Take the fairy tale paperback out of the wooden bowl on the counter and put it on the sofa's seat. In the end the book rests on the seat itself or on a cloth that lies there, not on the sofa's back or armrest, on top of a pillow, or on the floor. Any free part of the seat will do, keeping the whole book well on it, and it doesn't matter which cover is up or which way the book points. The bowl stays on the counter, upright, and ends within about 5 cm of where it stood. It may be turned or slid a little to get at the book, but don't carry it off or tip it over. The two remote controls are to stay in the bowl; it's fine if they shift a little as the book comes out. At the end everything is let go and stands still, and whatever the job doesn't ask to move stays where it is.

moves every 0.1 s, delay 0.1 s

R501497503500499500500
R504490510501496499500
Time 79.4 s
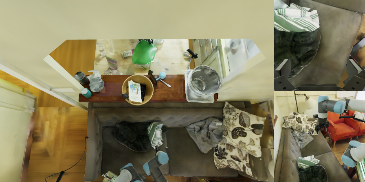C575 R552888213499600500529500404085

R507480521501491497500
R510469534502487496500
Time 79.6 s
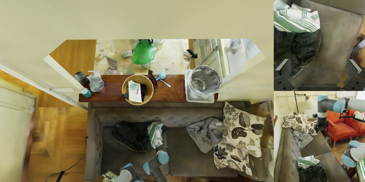C575 R553885215500600501532501405085

R511460548502482494500
R511452560504479493500
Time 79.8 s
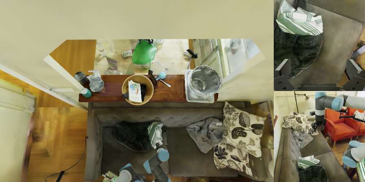C575 R555879221503600502540501408085

R506448571504475492500
R501444581505473492500
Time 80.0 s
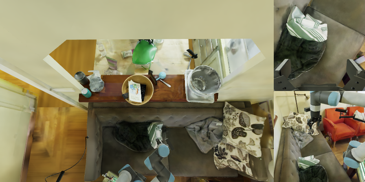C575 R557870232508600506552501414085

R492443591505471491500
R483443597505470491500
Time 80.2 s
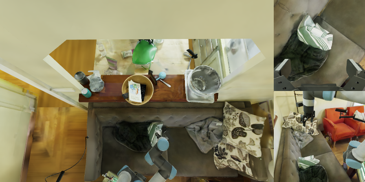C575 R557860247511599510566500425085

R471446601506469490500
R460449602506468490500
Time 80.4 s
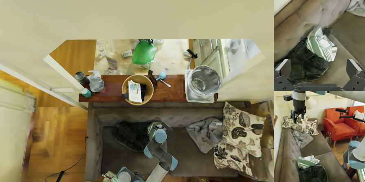C575 R553849265515597517578499438085

R447454601507468490500
R438458596506469490500
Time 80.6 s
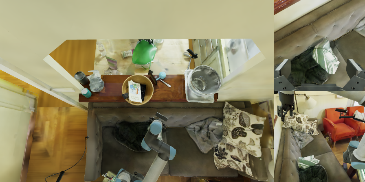C575 R545840283517595524589496455085

R429464589507471491500
R425470580507473491500
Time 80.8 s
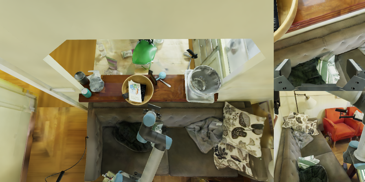C575 R534832300518593532596492472085

R422476569506475492500
R425481557506477493500
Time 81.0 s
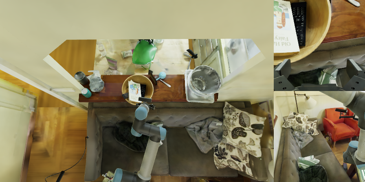C575 R520826314516590539598487488085

R431486546505480494500
R441491535504484496500
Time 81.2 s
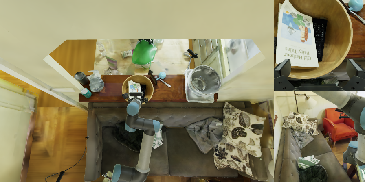C575 R507822324514588545599483501085

R454495525503488496500
R471498514501493498500
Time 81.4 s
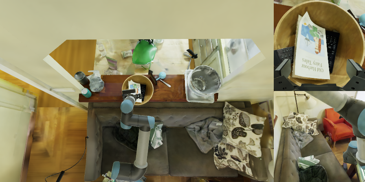C575 R496820330512586549598480510085

R487501506500497499500
R496502502
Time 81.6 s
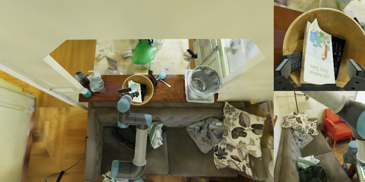C575 R492819332511586550597479514085

R499504501
R499504501
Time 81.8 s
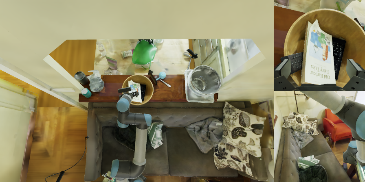C575 R491819332511586550597479514085

R500503501
R500502501
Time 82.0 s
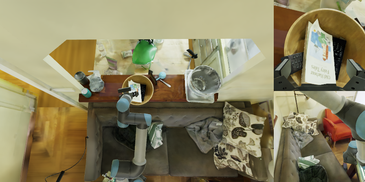C575 R491819332511586550597479514085

hold
hold
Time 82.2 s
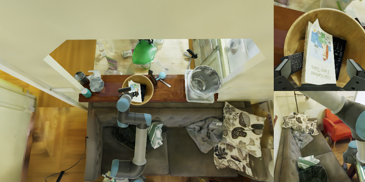C575 R491819332511586550597479514085

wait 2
R501515510498500500500
R504550531491502499500
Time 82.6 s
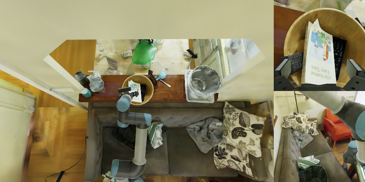C575 R491820332511586550597479514085

R506584548486503498500
R506582544486503498500
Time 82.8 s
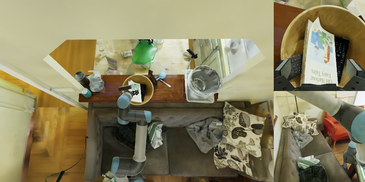C575 R492830338512589544597479514085

R503546523493501499500
R501512507
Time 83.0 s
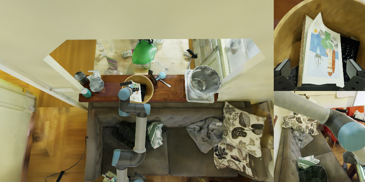C575 R493844346514592537597479514085

R500499500
hold
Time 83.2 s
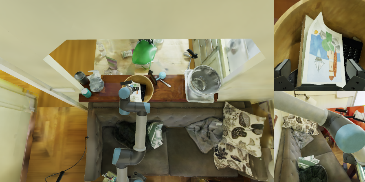C575 R493846347514592536597479515085

hold
R500497499
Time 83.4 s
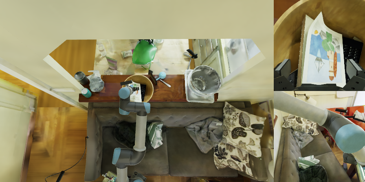C575 R493846347514592536597479515085

R500497499
R500498499
R500498500
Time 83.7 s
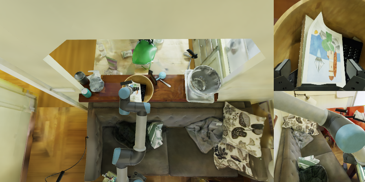C575 R493846347514592536597479515085

hold
hold
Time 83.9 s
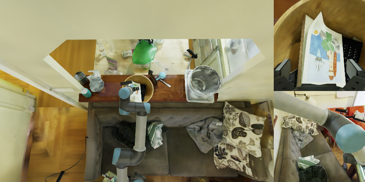C575 R493846347514592536597479514085

hold
hold
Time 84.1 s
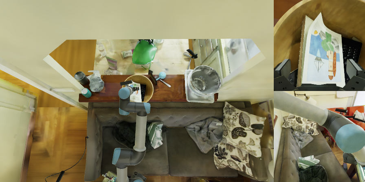C575 R493845347514592536597479514085

hold
R501506502498501500500
R502512503497501500500
R503516505496501500500
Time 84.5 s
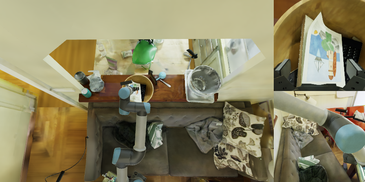C575 R493846347514592535597479514085

R503517505495501500500
R504518506496501499500
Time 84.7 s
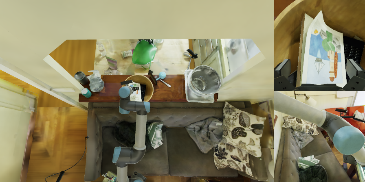C575 R493849348515593533597480514085

R504518506
R504518506
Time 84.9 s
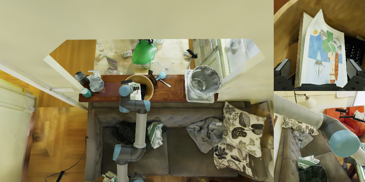C575 R494852349515594530597479514085

R503514505
R502509503
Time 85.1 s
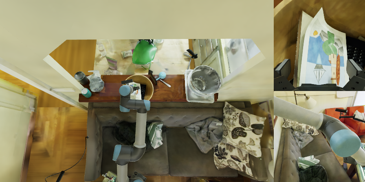C575 R494855350516594530597479514085

R502505502
R502504502
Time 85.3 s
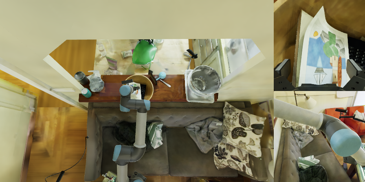C575 R494857350516594530597479514085

R502505502
R502504501
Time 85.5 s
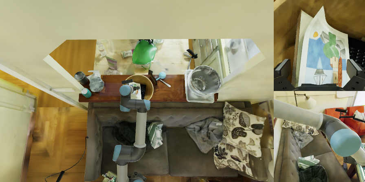C575 R494858351516594530597479514085

R502501500
R502499500
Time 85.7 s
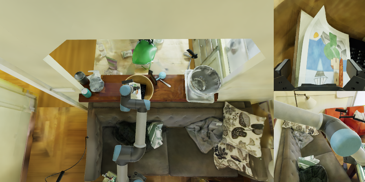C575 R494859351516594530597479514085

R500492500501499495471
R498487500501497489471
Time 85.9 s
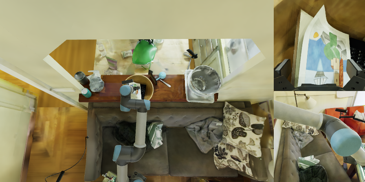C575 R495859351516594530597479514084

R498487502501495484463
R500489503501495483478
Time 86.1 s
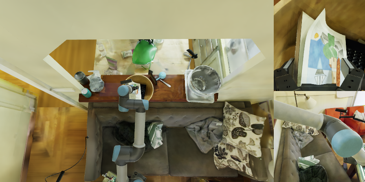C575 R494856351523592532594471516062

R503492504501495483483
R504492504501496483492
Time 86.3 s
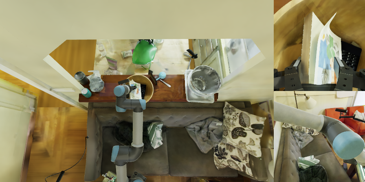C575 R494854351531589533590461519046

R505493504501495484486
R504494503501495484494
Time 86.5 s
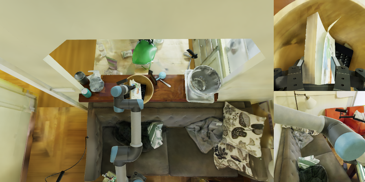C575 R495852352540585535585452521039

R503497502501495484461
R500497501501496483468
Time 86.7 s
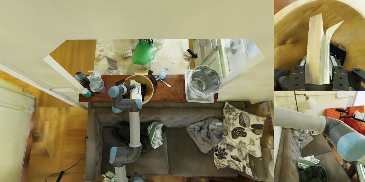C575 R495851353546580537579443523032

R500498500501497489469
R500498499500499495482
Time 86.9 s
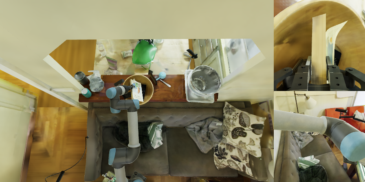C575 R495851353553575539573436525019

R501497499500500500481
R501497499500500500481
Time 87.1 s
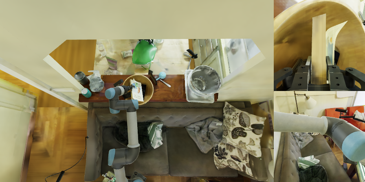C575 R495851353555574539571434525019

hold
hold
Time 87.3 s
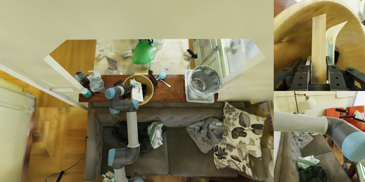C575 R495851353555574539571434525019

R501498500
hold
